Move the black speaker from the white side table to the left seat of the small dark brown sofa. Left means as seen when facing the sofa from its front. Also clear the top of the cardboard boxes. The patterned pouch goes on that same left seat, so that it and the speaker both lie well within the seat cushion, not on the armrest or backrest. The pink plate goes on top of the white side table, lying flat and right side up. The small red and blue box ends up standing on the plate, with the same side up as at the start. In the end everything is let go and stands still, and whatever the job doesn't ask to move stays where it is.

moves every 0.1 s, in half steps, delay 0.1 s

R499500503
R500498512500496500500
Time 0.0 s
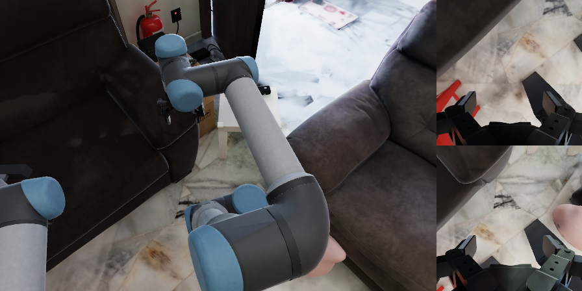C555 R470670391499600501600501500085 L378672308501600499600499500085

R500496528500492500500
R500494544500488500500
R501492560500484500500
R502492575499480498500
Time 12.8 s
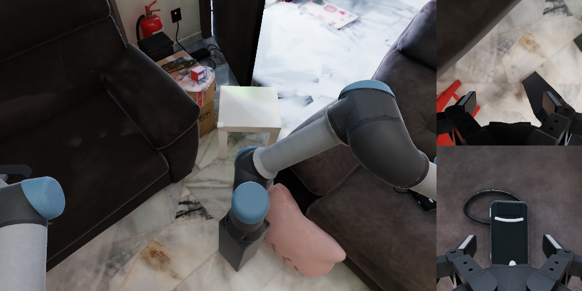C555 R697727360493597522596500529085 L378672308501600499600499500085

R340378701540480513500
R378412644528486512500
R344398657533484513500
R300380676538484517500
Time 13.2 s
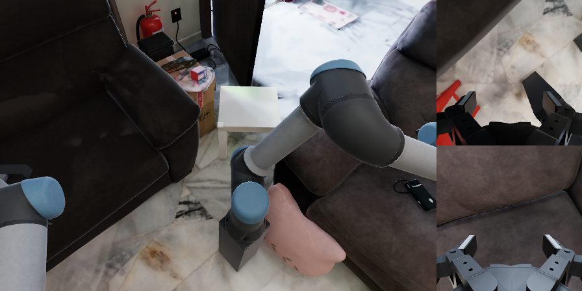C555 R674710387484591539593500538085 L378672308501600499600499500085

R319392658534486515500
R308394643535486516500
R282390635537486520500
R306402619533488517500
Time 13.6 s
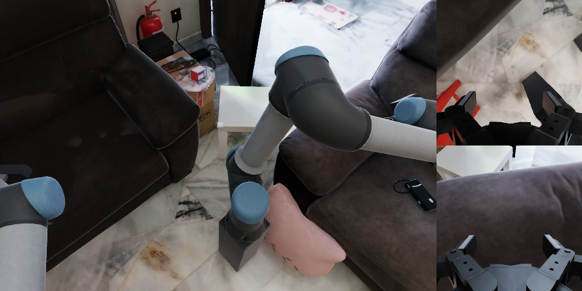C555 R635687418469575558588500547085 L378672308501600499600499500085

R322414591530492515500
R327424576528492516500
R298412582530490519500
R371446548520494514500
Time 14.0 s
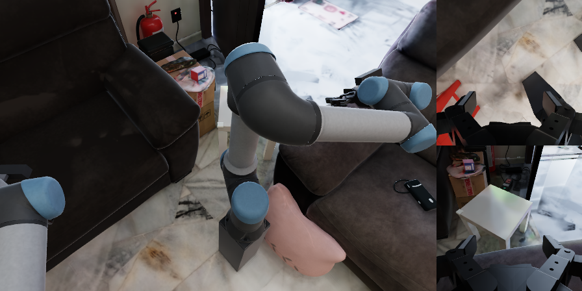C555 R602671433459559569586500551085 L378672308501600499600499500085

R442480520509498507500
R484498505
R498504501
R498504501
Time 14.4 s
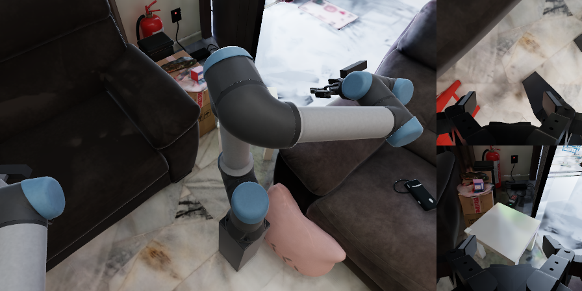C555 R595668436457556571585500552085 L378672308501600499600499500085

R498504501
R498504501
R498504501
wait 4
R495502508499498503500
R481502527503498510500
R458504555507496524500
R436506584512496537500
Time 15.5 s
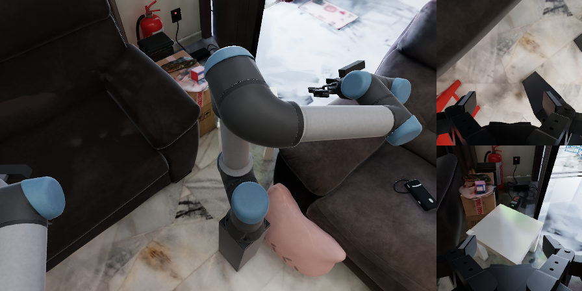C555 R591669440453552571585504553085 L378672308501600499600499500085

R415510608512496548500
R397512625511496558500
R380518635506498569500
R367528641501498576500
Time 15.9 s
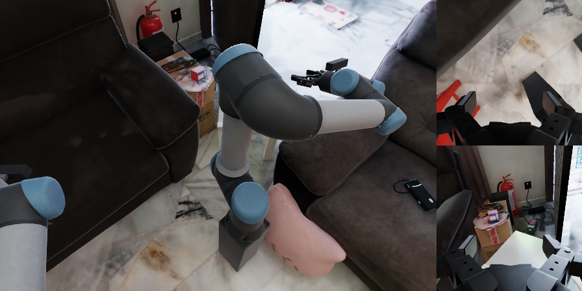C555 R574671461437528572577529557085 L378672308501600499600499500085

R358540641493502578500
R352556638487504580500
R345574631477506579500
R340596622468508577500
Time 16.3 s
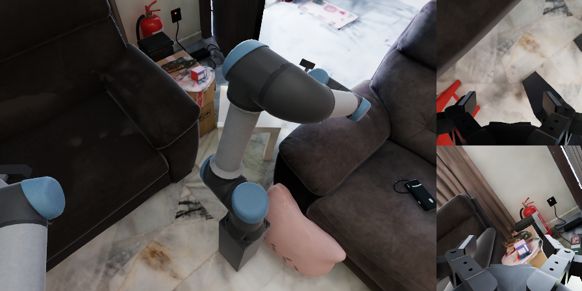C555 R547680486432499573554566551085 L378672308501600499600499500085

R335618606460508570500
R336636587455510561500
R341646566453512551500
R348652545453512542500
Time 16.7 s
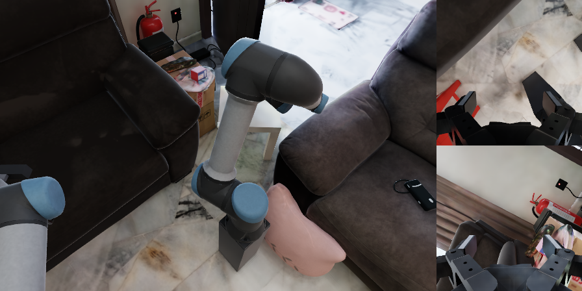C555 R518704502438493578524593527085 L378672308501600499600499500085

R359650525455512534500
R378638509460510526500
R400620496465508519500
R428592491472506512500
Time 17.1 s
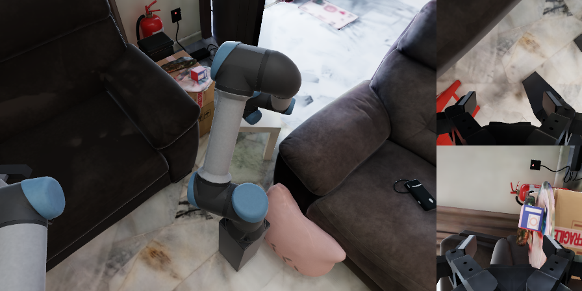C555 R494729505444504583507600500085 L378672308501600499600499500085

R456558493482504506500
R481524499494502501500
R497504502
hold
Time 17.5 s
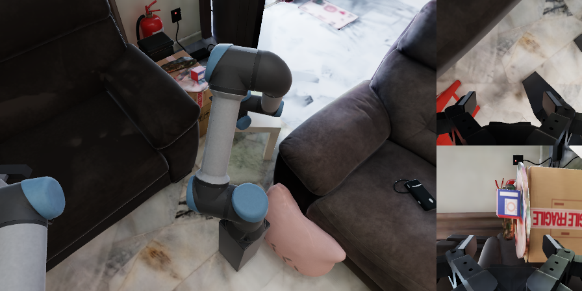C555 R488737504445509583505600493085 L378672308501600499600499500085

hold
hold
R502498503
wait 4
R490512522
R464540565
R435566603
R434566592
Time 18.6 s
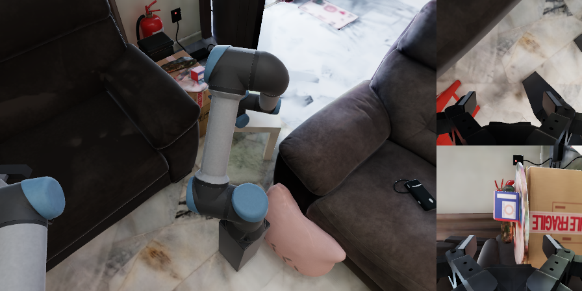C555 R484742514445508583505600493085 L378672308501600499600499500085

R460538547
R488512512
hold
hold
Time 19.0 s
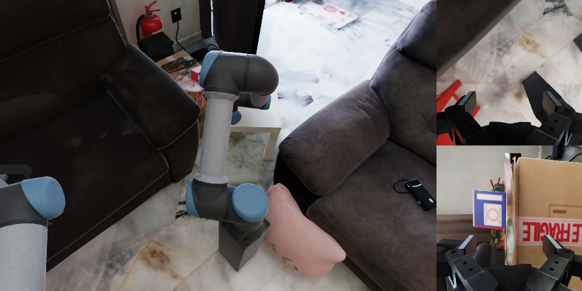C555 R479747520445509583505600493085 L378672308501600499600499500085

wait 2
R499500498500500500460
R499500498500500500460
R499500498500500500460
R499500498500500500460
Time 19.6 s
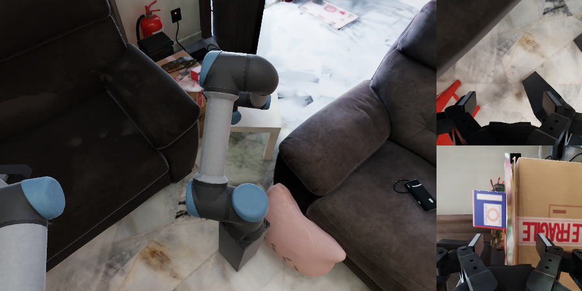C555 R479747520445509583505600493053 L378672308501600499600499500085

R500500500500500500460
R498500501500500500460
R498498501500500500472
R500500500500500500487
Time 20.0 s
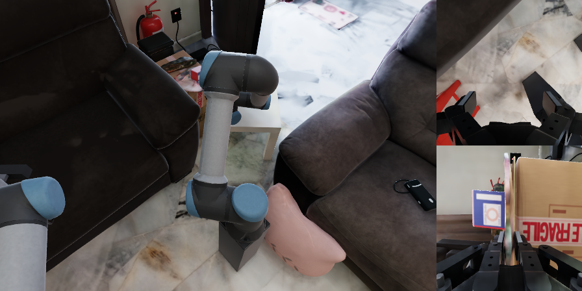C555 R478747520445509583505600493012 L378672308501600499600499500085

R500500500500500500489
R500498500500500500489
R505494497500504500489
R521482485500514500490
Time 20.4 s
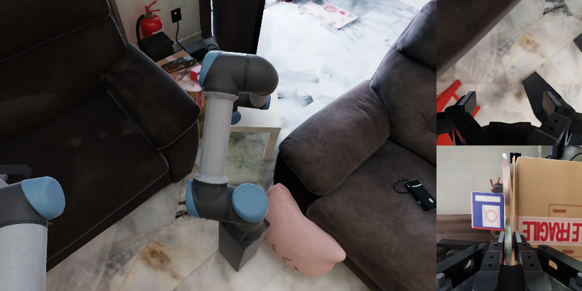C555 R479747519445509583505600493012 L378672308501600499600499500085

R544462465500526500490
R567442440499540498490
R585428415501550497490
R601422387502558499490
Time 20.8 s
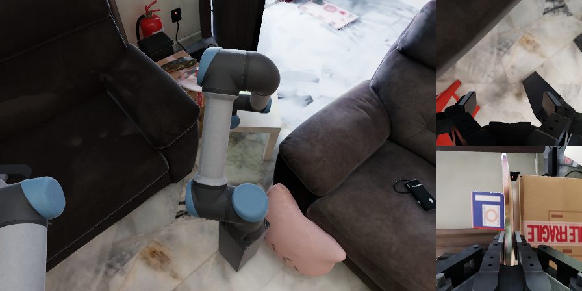C555 R489739510465510593504599490012 L378672308501600499600499500085

R610422359504562500490
R613428336503562501490
R610438324504560500490
R600448323503556501490
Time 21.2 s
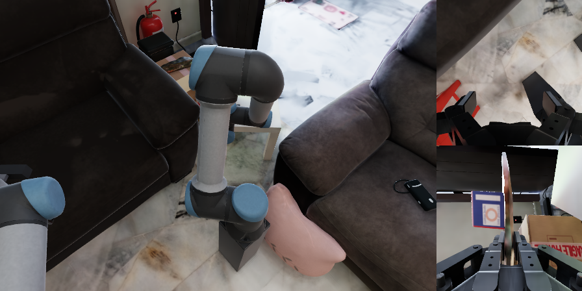C555 R508727482502509600500600491012 L378672308501600499600499500085

R584460335504550500490
R564470365503538501490
R539482412504524500490
R519490461503510501490
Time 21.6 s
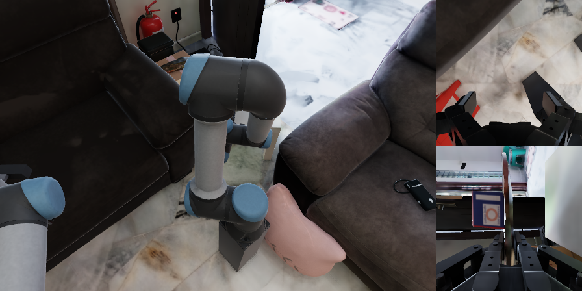C555 R521722456527508596498600493011 L378672308501600499600499500085

R505496492
R501496502
hold
hold
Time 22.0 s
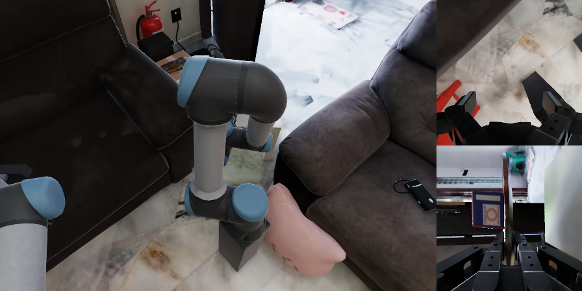C555 R521722455528507596498600493012 L378672308501600499600499500085

R501496502
hold
R503506505
R513528518500504500490
R525562534500508500490
R534596545500514500490
R537626543500516500490
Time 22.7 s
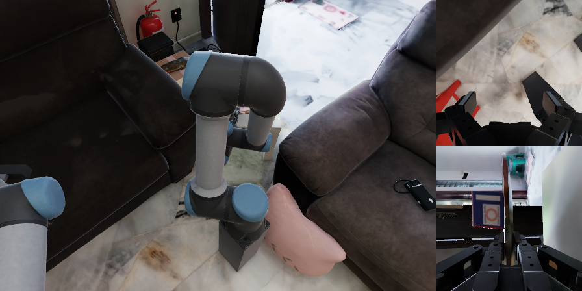C555 R525730460532507594497600494012 L378672308501600499600499500085

R536644534500516500490
R534652519497516499490
R527644507497514499490
R520622495498512501490
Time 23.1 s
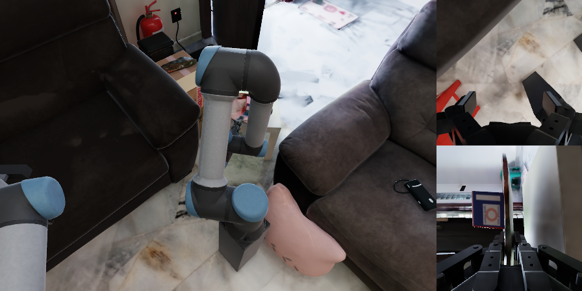C555 R531756464542507591497600494012 L378672308501600499600499500085

R512582493500506500490
R506540494
R501512497
R499504498
